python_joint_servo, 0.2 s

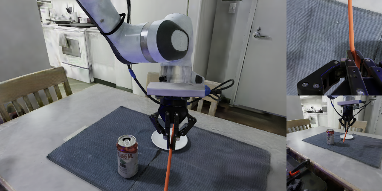R joints -10 24 -5 -111 -13 120 -27, 511 -188 128, -32 -17 -93, -33 94 -5, 7. Camera 107 -361 487, 75 50 -43, 55 -83 0
arm.servo_j([-0.172, 0.426, -0.090, -1.946, -0.234, 2.100, -0.470])
arm.gripper.move(0.007)

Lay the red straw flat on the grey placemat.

arm.servo_j([-0.167, 0.570, -0.106, -1.826, -0.311, 2.024, -0.541])
arm.gripper.move(0.000)
